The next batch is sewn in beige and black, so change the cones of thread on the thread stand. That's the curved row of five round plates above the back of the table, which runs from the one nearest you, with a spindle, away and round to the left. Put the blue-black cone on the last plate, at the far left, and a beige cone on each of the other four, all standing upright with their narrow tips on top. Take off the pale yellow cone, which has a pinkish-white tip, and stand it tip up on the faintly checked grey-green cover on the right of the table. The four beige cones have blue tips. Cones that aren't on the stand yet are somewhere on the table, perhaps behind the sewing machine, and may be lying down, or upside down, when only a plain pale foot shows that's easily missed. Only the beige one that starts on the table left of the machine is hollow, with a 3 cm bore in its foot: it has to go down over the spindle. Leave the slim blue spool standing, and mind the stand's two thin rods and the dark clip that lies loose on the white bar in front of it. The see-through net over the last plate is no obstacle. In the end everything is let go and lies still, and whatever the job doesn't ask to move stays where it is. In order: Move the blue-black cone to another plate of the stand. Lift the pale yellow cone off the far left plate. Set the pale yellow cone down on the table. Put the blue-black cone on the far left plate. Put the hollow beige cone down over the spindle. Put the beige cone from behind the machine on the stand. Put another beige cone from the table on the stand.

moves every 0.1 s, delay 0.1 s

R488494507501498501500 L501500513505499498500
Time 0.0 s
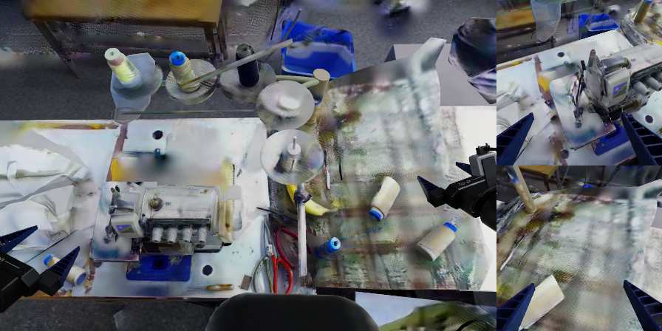C569 R611688324472560575594501534104e605664216 L401658278533559574592499461104e398618166

R477488514503497502500 L502499527510499497500
R462480523505494503493 L503499541514499496492
R455477527506493504493 L504498550516499495492e486537525
R449473529507493505489 L507498555514499495488e483536533
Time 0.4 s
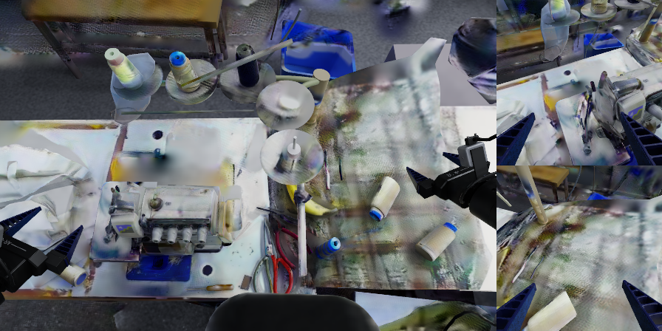C569 R600683330466556576592503539100e604665220 L401657291533545583593502463099e395624171

R447473529507493505492 L508496558513499495492
R445472530507492504488 L510498558511499496489
R445471529507492504491 L511500556508499497492
R445470528507493505488 L515502556506500497492
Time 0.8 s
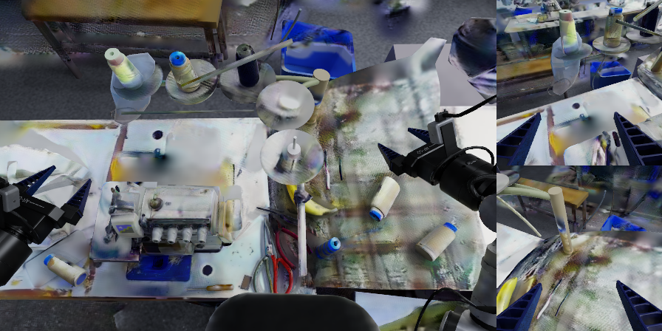C569 R575670343454545576587505550083e599666232 L403656318532527591594503465083e386634189

R445470527507494505492 L515503557505500498495
R444471526507493504492 L517503556503499498500
R443472524507493504495 L518503555502499498500
R446477523506494504500 L519504553502499499500
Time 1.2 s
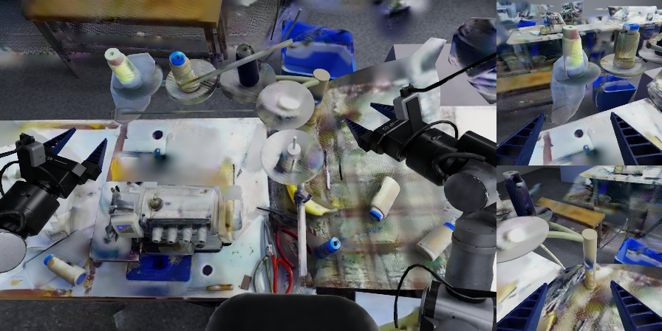C569 R553659353444534576582506557072e592666244 L409657341532520592594502467079e380630210

R447480521505495503500 L518504549502498498500
R469489512503497502500 L510503529
R465490512503496502500 L507504524500498500500
R453490519504496502500 L510504531500497499500e508487537
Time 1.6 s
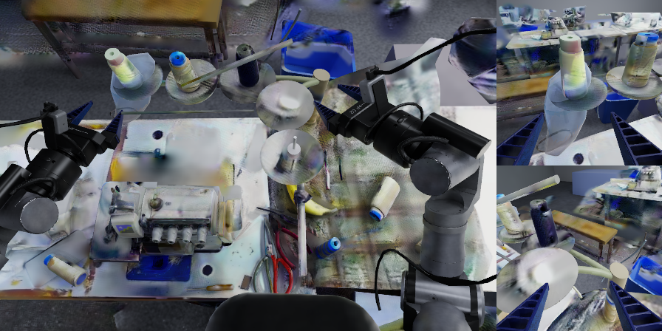C569 R537653359440528575579505562072e583665252 L414659356530518594595499470079e380623229

R438488521506495502500 L510502531
R441491520505496501500 L509502525501498500500
R448495518504497501500 L504502513
R456496518504498501500 L502500504
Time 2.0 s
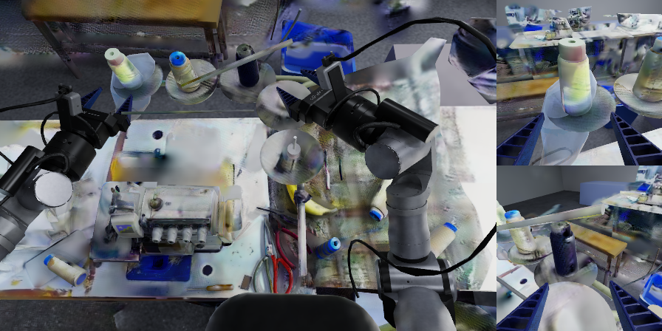C569 R513649367435520573575502566072e573664259 L417660366527517595596500472079e382621239

R469501518503499500500e489493511
R477502517503500500500e495492510
R490504510
R496503502
